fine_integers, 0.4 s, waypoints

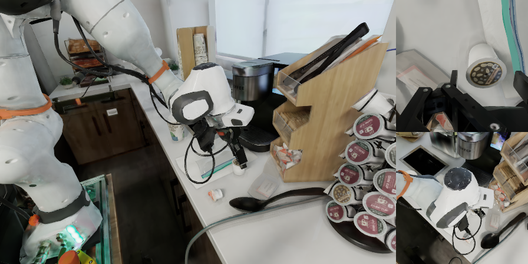R 548 -109 53, 28 -8 -96, 26 96 0, 72. Camera 225 -552 477, 33 81 -49, 90 -42 -9
54789,-10885,5297,3803,28268,-577,7166

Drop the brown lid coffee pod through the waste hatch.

54785,-10891,4017,3792,28067,-568,7184
